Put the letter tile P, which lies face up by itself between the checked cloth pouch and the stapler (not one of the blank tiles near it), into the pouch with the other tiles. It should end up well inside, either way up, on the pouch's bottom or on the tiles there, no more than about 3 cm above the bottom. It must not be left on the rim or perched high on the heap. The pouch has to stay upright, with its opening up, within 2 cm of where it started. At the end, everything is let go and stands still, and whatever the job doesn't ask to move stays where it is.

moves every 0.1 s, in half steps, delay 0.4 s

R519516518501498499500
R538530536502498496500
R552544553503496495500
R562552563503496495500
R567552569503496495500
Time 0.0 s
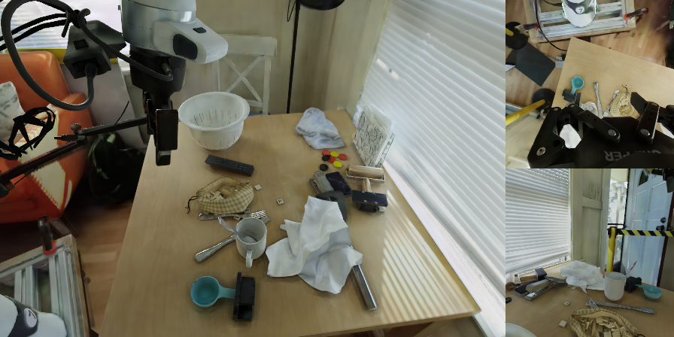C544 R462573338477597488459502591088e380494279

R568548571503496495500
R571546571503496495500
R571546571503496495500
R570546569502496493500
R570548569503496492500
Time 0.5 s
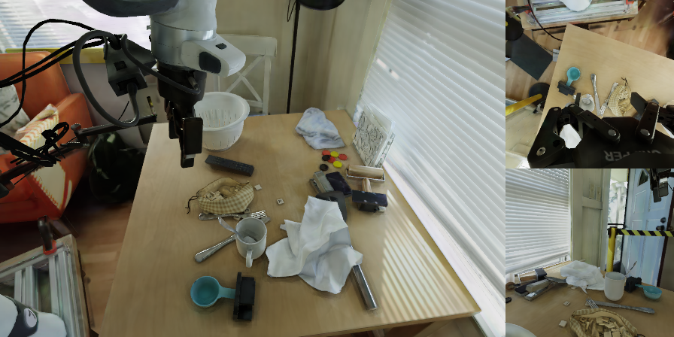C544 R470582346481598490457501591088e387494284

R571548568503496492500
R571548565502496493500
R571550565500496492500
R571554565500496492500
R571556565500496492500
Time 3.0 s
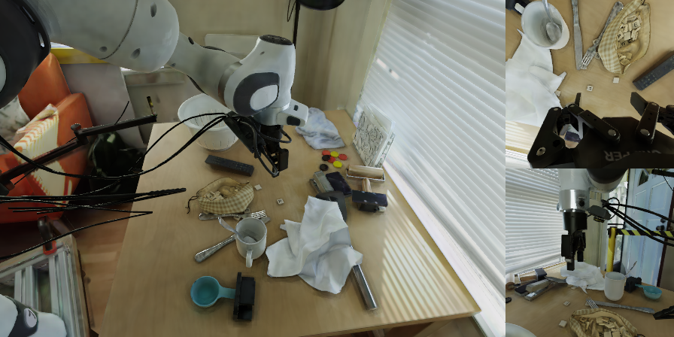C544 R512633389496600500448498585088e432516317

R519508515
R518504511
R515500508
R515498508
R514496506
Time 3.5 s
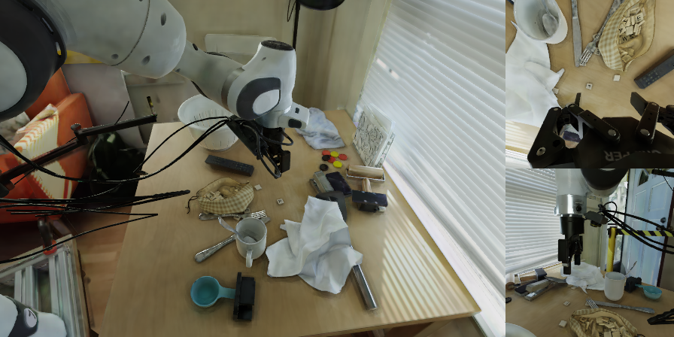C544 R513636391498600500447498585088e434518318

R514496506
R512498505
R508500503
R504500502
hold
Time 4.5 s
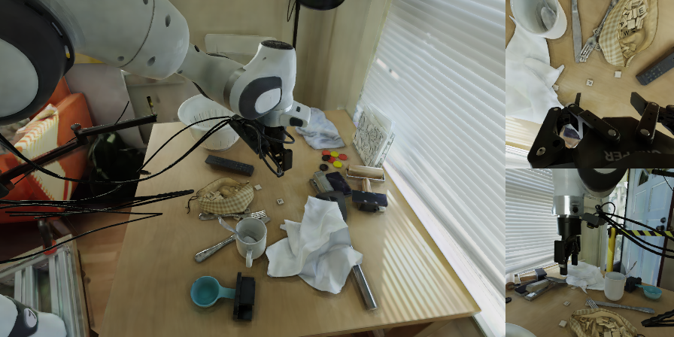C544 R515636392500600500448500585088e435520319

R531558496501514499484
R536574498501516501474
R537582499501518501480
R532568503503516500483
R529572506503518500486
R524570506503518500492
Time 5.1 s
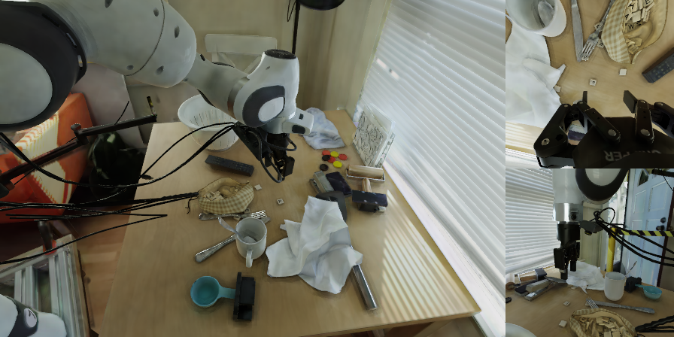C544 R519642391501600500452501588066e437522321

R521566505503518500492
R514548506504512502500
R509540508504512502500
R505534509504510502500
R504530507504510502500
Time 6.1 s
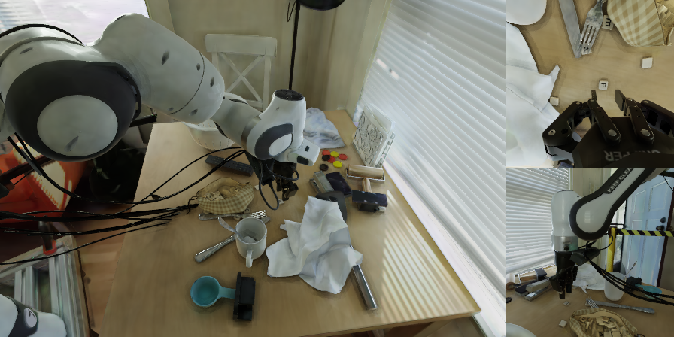C544 R526663390502600500467501594040e445536326

R500518506503508503500
R500514506504506502500
R500508506
R498502504
R497500503
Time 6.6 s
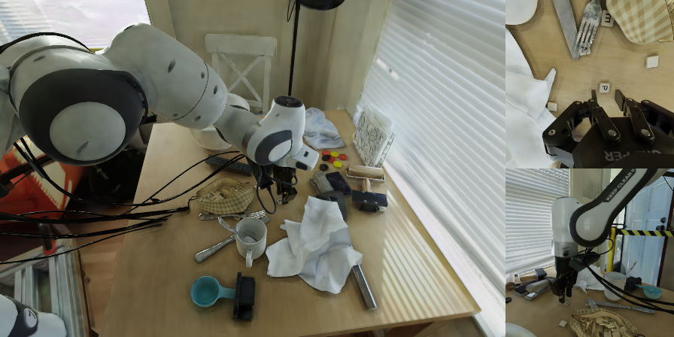C544 R526668390502600500470501595040e446538327

R496500504
R497500503
hold
hold
hold
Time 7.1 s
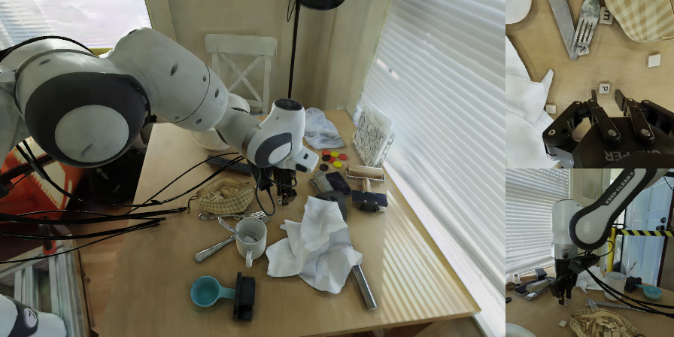C544 R526669390502600501472500596040e446539327

hold
R499506499
R496510498499498501500
R496512498
R495516497498498504500
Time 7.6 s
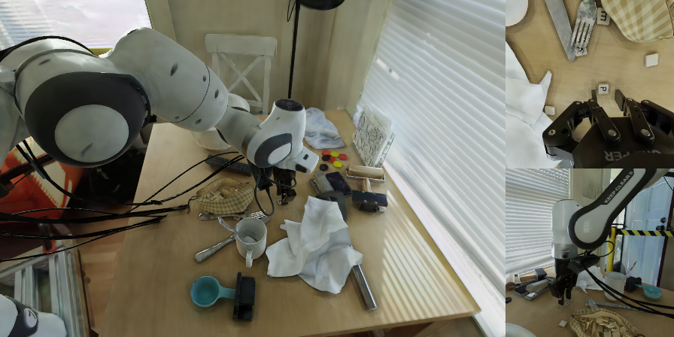C544 R526669391502600501473499596040e446539327

R495518497
R496514498
R499514499
R499516499
R500512500
R500518500
R500524500
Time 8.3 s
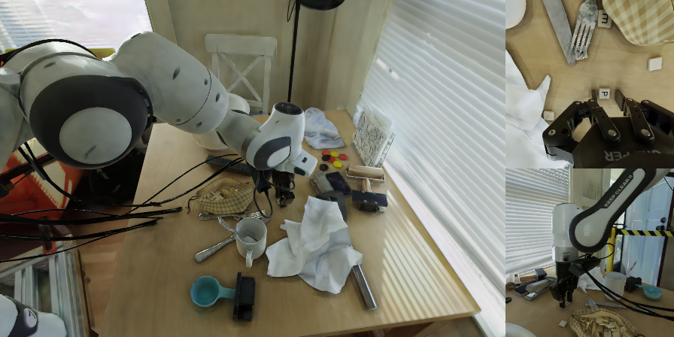C544 R525671390500600501473500596040e447540328

R500524500
R500530500
R500500500500500500500
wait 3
R500500500500500500460
R500500500500500500460
R499500499500500500464
R497502500500500500474
R497502500500500500482
R497502500500500500482
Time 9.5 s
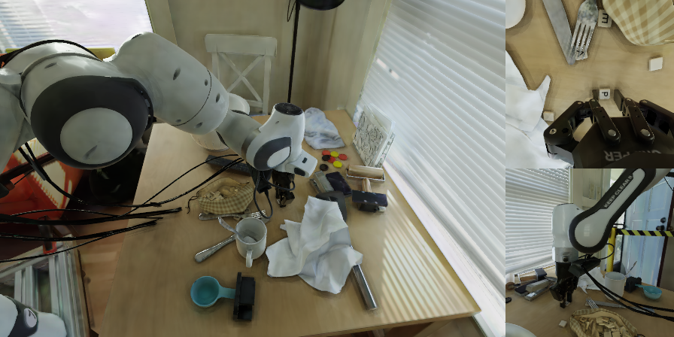C544 R525671390501600501473500596031e447541328

R496502498500500500482
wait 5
R497476497
R497452497
R496410498499486501490
R493372498499470501490
R466352498497458503490
R439350498496452504490
R411386496496452504490
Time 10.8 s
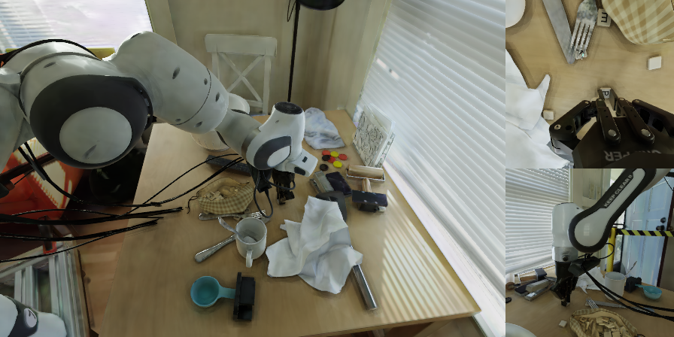C544 R525669391501600501472499596017e445538327

R396422494496456504490
R396454488494460502490
R397472487494462502490
R401478491496462498490
R408480496497464497490
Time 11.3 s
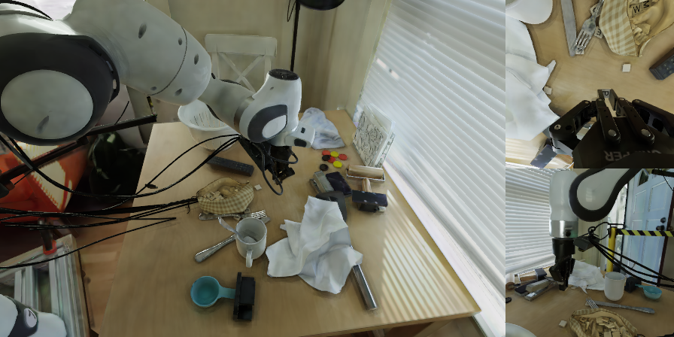C544 R519650395501600503451498587017e440528324

R409484498497462497490
R408486499497462497490
R415488498497462497490
R424508490499474496490
R436524485499482496490
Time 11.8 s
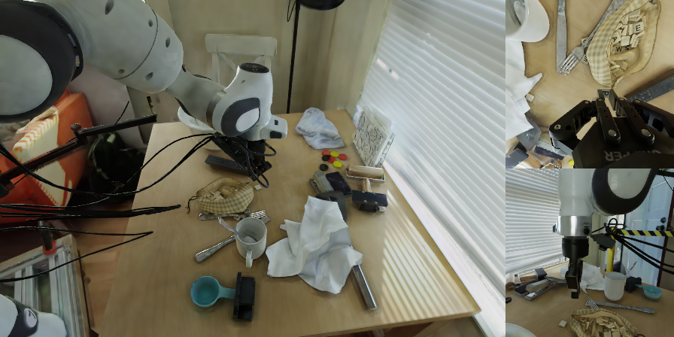C544 R500649397498600501434498575017e434520322

R446534481499490496490
R467522484499494496490
R482520486
R495518488
R500520492
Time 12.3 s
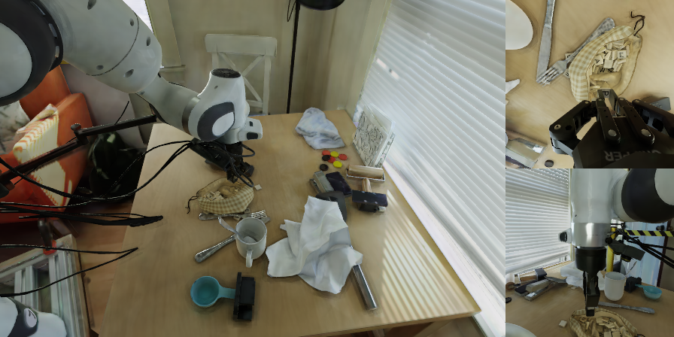C544 R484654397497600500422498563017e429517322

R505522493
R504520496
R507518499
R507514499
R508512500
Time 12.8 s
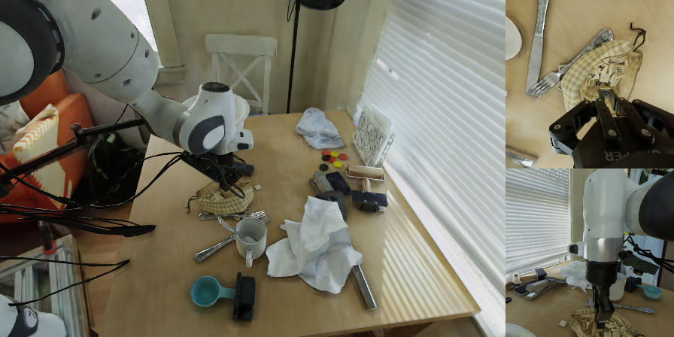C544 R479660395497600500421498561017e429517323

R508510500
R508508500
R510502502
R510498502
R511494503
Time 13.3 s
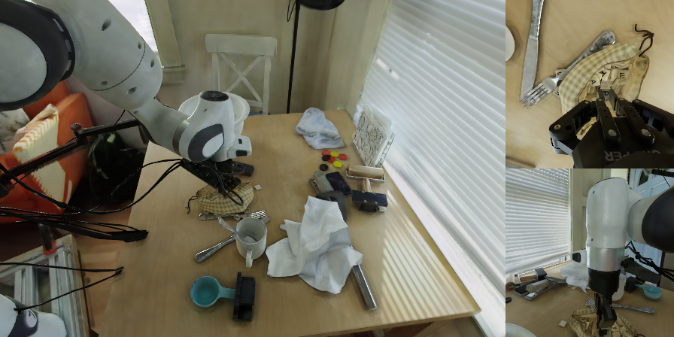C544 R478665394497600500421498561017e431519324

R513492502
R513492502
R513492502
R511492503
R508492503
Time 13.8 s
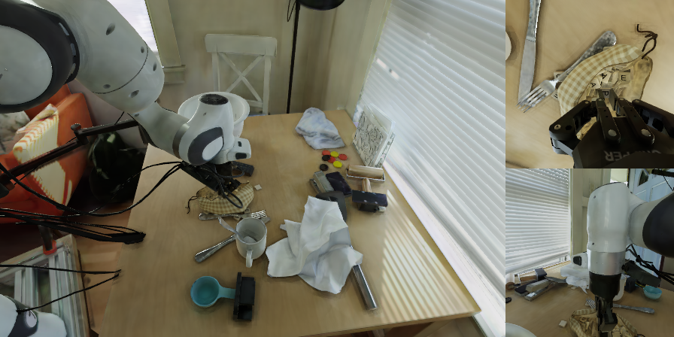C544 R477667393497600500421498561017e431520324

R507492505
R504492504
R503494503
hold
hold
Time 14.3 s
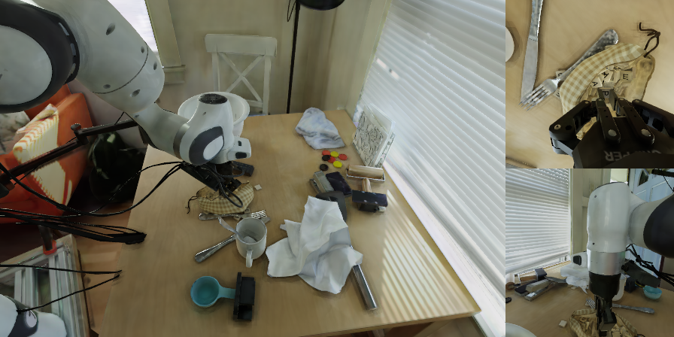C544 R478666393499600500421499561017e431520324

R499498496
R499498496
R497498497
R497498497
hold
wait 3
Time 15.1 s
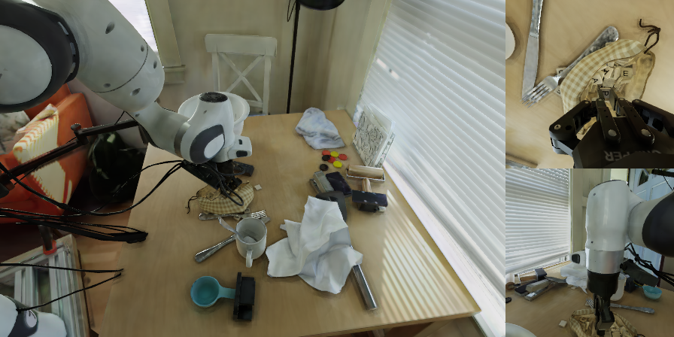C544 R479666394500600500421500562017e431520324

hold
hold
R500502500500500500514
R500502500500500500510
R500502500500500500510
hold
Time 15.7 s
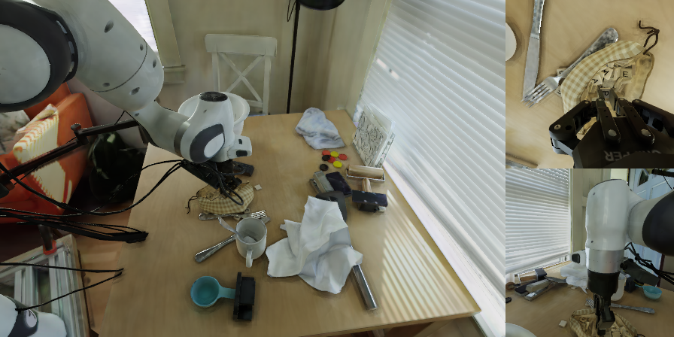C544 R479665394499600500421500562017e431519324

hold
hold
hold
hold
hold
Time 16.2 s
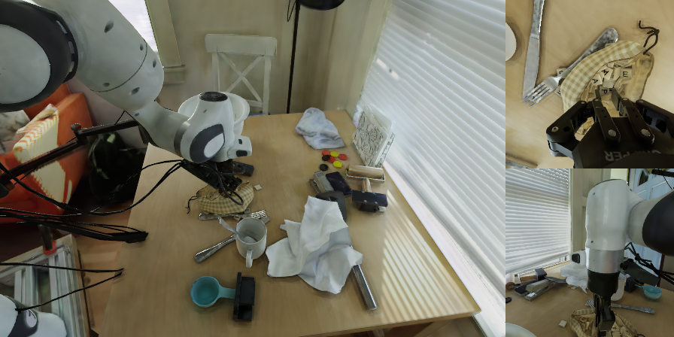C544 R479665394499600500421500562027e430519324

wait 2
R500474500
R500446500
R500400500
R499362501
R494338500501500501527
R490328498503500503527
R490376495504498504524
R491428492504496504514
R491476492504496504500
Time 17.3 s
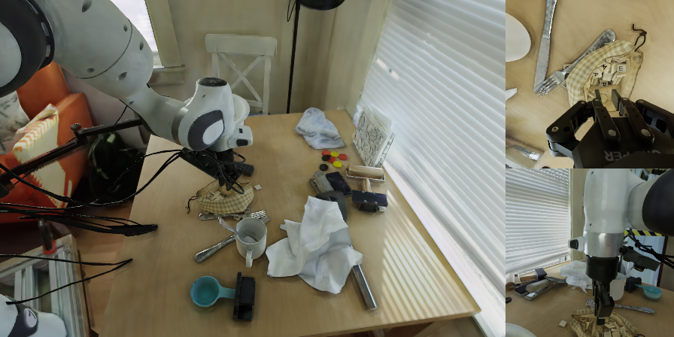C544 R480654394501600498421502562029e427515321

R491504492502496506500
R489510494502496506500
R492508497502496506500
R496504498504498504500
hold
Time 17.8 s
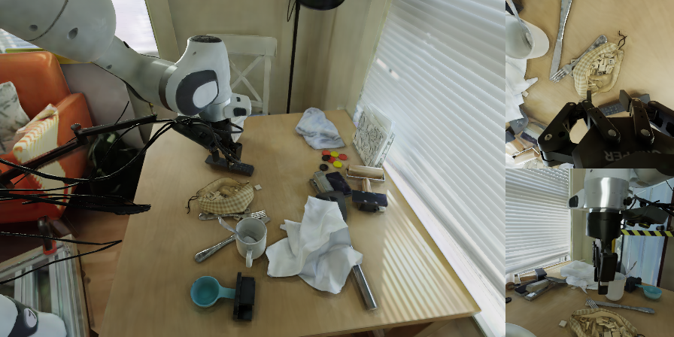C544 R480634394502600498422502563055e419506314

hold
hold
R500500506
R500500506
R501500504
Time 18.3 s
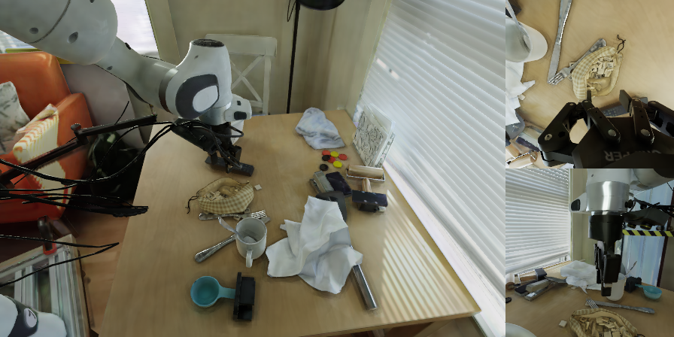C544 R479635393499600499421500562055e419506313

hold
hold
hold
hold
hold
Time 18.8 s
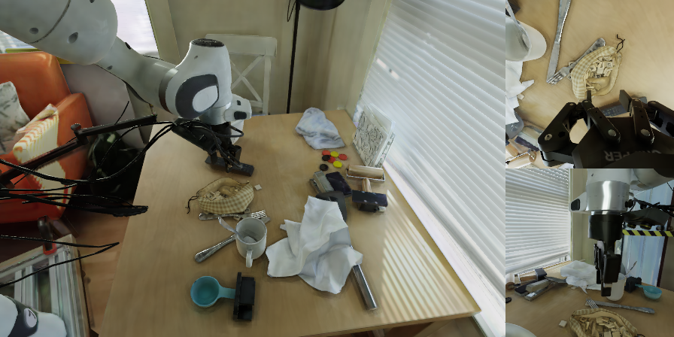C544 R479635394499600500421499561055e419506313

hold
hold
hold
hold
hold
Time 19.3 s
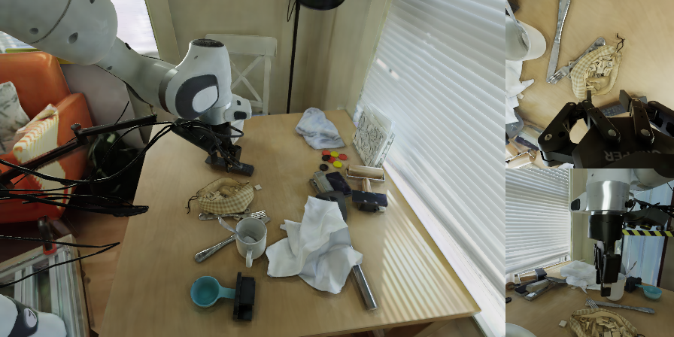C544 R479635394499600500421499561055e419506313

hold
hold
hold
hold
hold
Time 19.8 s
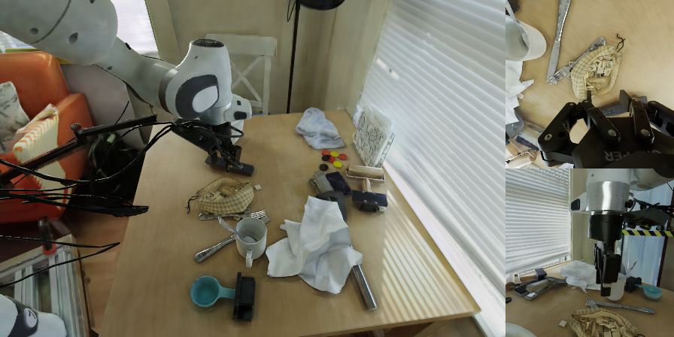C544 R479635394499600500421499562055e419506313

done
